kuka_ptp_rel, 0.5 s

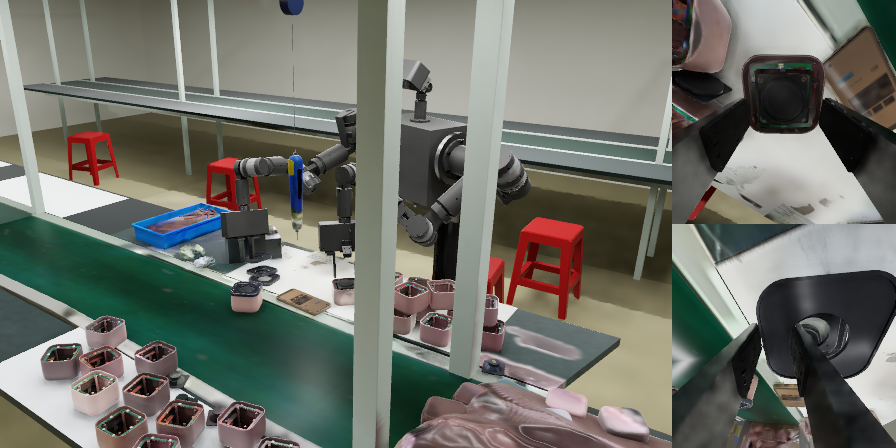R joints 165 -98 49 32 49 -88 -65, 559 -210 61, 10 26 -96, -99 -5 -12, 24. L joints -136 -107 153 -82 -32 119 -138, 391 126 91, 5 10 -99, 90 -43 0, 58. Camera 1340 1479 853, -53 -78 -34, -83 56 0

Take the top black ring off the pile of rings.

R: PTP_REL {A1 0.38, A2 0.10, A3 0.12, A4 0.34, A5 0.12, A6 -0.63, A7 0.23}
R: GRIP(6.0)
L: GRIP(57.8)
